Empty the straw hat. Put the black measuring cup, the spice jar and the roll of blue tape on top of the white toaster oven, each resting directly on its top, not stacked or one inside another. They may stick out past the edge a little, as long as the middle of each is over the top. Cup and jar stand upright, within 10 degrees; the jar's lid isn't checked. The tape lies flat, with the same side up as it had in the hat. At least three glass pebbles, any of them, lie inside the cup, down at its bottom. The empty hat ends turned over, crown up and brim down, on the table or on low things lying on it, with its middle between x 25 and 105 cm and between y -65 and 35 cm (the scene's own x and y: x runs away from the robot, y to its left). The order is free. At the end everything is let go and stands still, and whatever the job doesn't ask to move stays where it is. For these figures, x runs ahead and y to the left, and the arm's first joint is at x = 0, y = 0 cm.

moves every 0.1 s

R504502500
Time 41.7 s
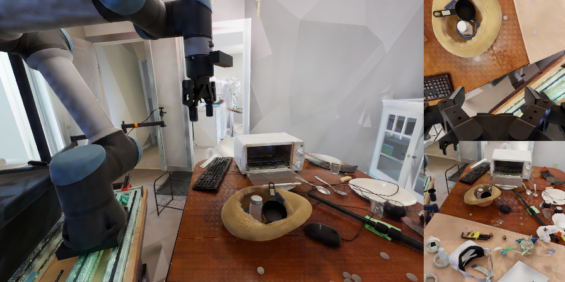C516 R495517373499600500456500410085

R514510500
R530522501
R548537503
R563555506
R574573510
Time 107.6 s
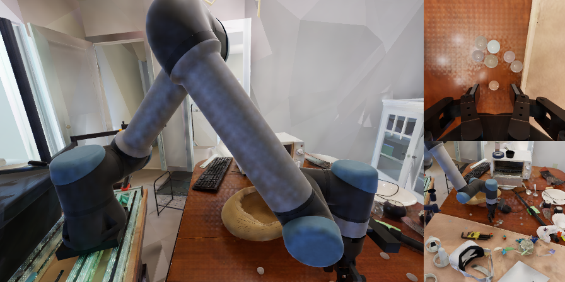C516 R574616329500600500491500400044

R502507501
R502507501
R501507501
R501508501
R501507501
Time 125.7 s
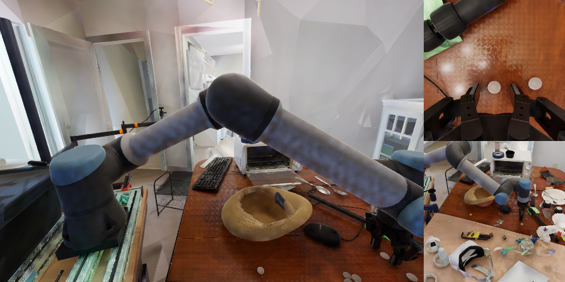C516 R623618347498600500509500400044

R503499501
R503499501
R503498501
R503498501
R502498502
R502499502
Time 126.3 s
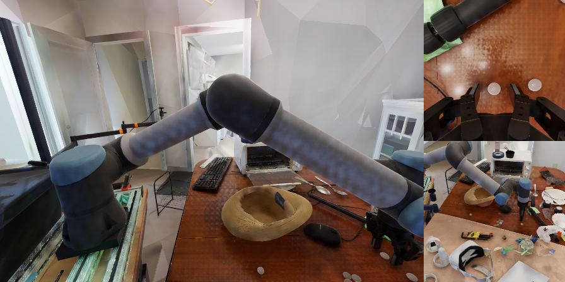C516 R624618347499600500509500400044

R501499501
hold
hold
hold
hold
R499501500500500500460
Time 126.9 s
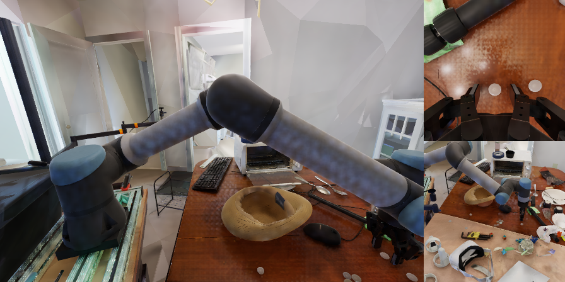C516 R624618348499600500509500400044

R499501500500500500460
R499501500500500500460
hold
R499501500500500500472
R499500500500500500483
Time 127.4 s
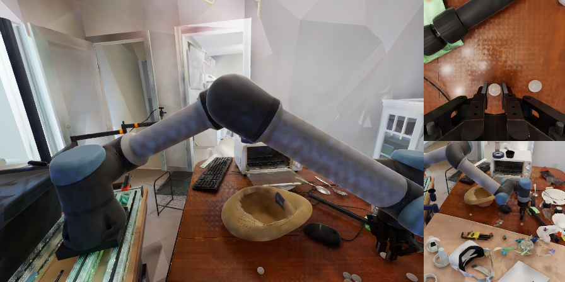C516 R624618348500600500509500400018

R499500500500500500482
R499500500500500500482
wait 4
R498494500
R498488500
R498482500
R499483500
R500485500
R501488500
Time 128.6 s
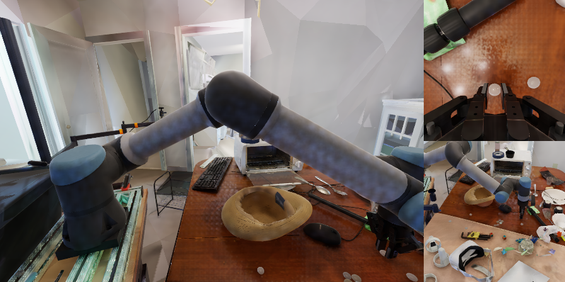C516 R623616348499600500509500400018

R501491500
R501493500
R501496500
R501498500
hold
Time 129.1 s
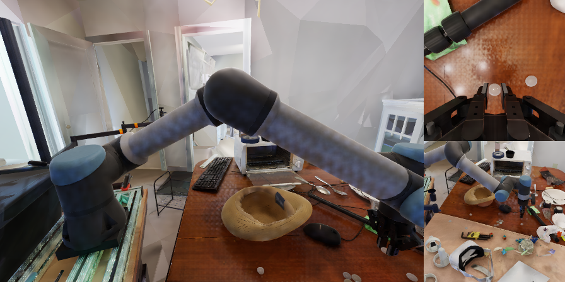C516 R624613348500600500509500400018

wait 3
R502497512
R505483545500500499490
R508462595500501498490
R505437654501502496490
R504442636501502496490
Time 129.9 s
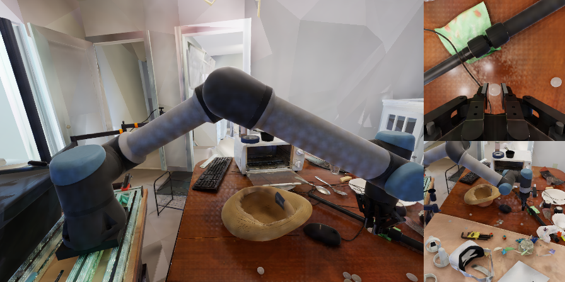C516 R625607367501600500508500400018

R501455605501501497490
R490441636501501496490
R490454605501501497490
R473430660502501496490
R476443628502501496490
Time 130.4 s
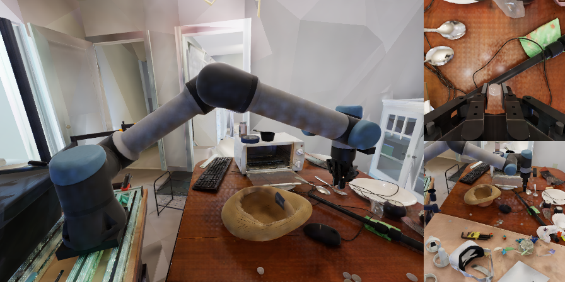C516 R622591405504600501507501400018

R479455598502501497490
R459438635503501497490
R466451605502501497490
R439429652504502497490
R449443620503501497490
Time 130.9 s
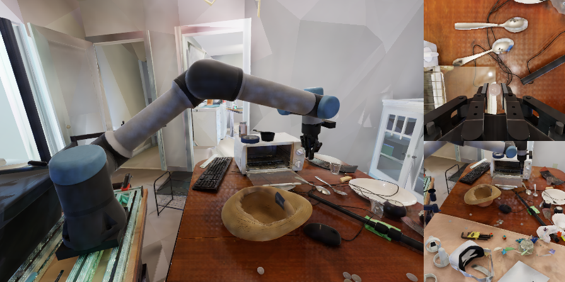C516 R611575443507600503506503400018

R459456590502501498490
R439444611503501498490
R452456584503501498490
R430443609504501498490
R444455584503501498490
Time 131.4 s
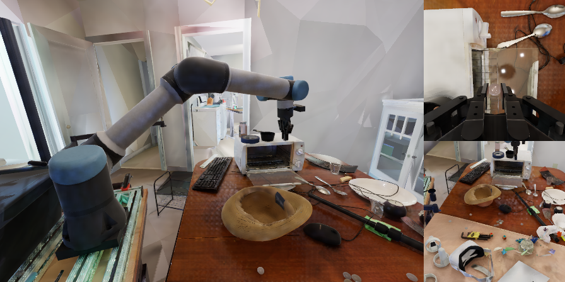C516 R596562470509599506505505400018

R435452588503501499490
R443459573503501499490
R457469553
R472478534
R485487519
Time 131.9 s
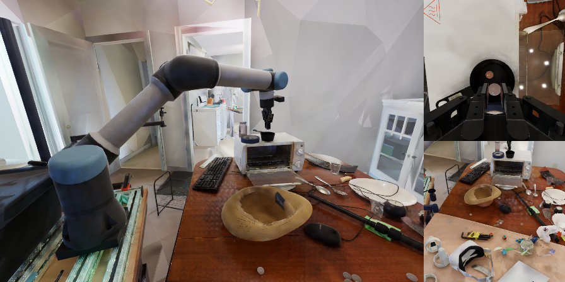C516 R579550493510599508504508400018

R493492509
R497495505
R499496502
R500496501
R500497500
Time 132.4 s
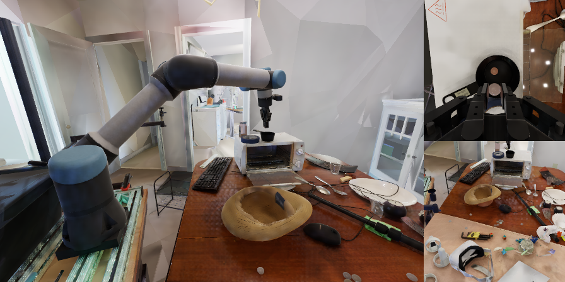C516 R578549495510599509504508400018

hold
hold
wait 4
R501516500
R502542500
R501555499
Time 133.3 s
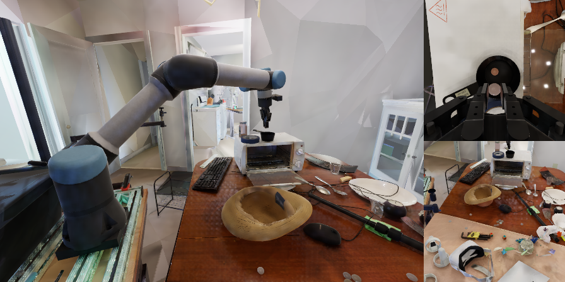C516 R578549495511599509504509400018

R501551499
R500540499
R500528498
R500519498
R500514498
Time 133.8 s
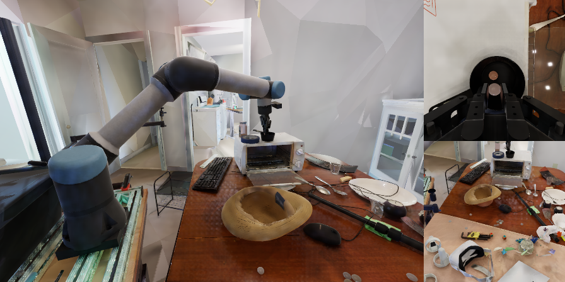C516 R578559495511599510504509401018

R500511498
R500507499
R500504499
hold
hold
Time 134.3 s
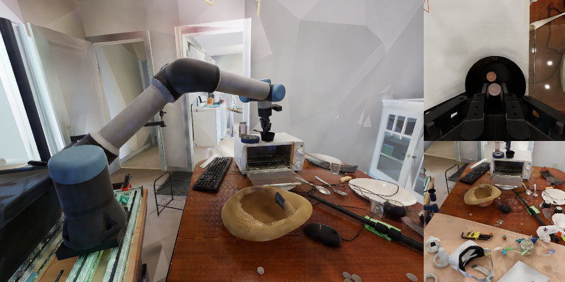C516 R578562494510599509504508400018

R500497500
R500497500
R500497501
R500497501
R500497501
R500497501
R501497501
R501491501500500499514
R500485501500500499509
R500480501500500500509
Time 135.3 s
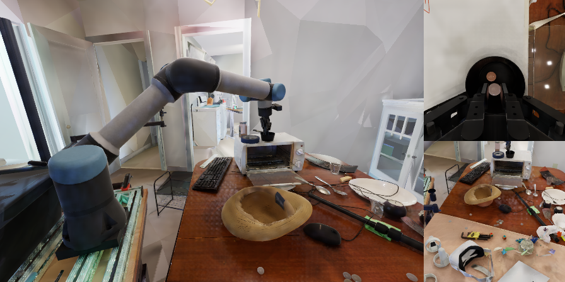C516 R578562494510599509504508400018

R500476501500500500509
R500473501
R499472501
R499471501
R499471501
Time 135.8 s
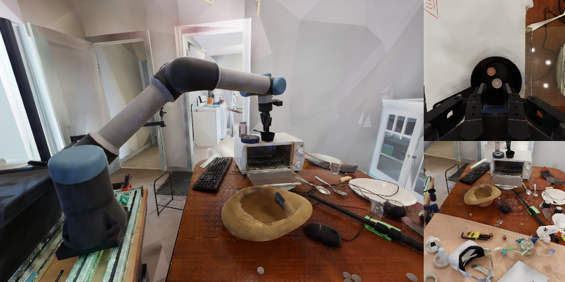C516 R578555494510599508504508400027

R499476501
R499481501
R499486501
R499490501
R499493501
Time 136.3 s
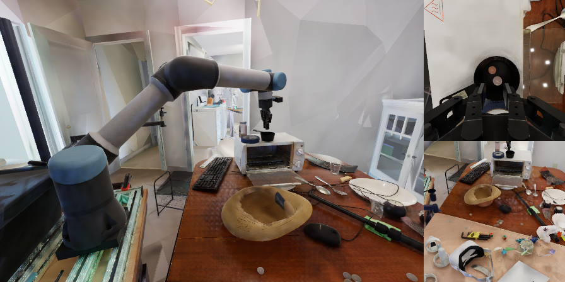C516 R578551494510599508504508400027

R500494501
R500495501
R500496501
R499497501
R499498500
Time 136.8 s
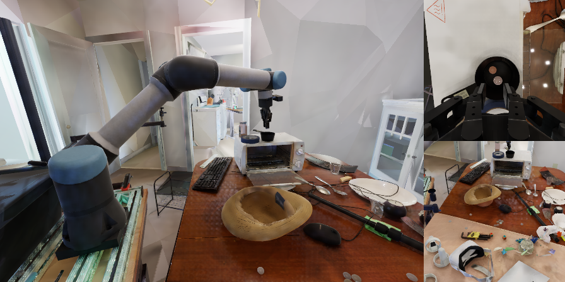C516 R578549494510599509504508400027

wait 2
R500502500
R500503500
R500503500
R500503500
R500503500
R500503500
R508507491500501500500
R529519466499506501500
R559537426499513502500
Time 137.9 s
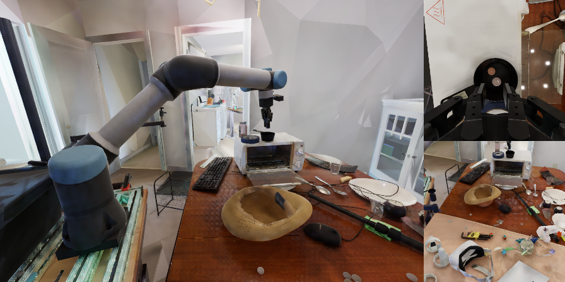C516 R580550492510599509503508400027

R591558376498521503500
R580553388498518503500
R560541412498514502500
R570553380498518503500
R552542405499514503500
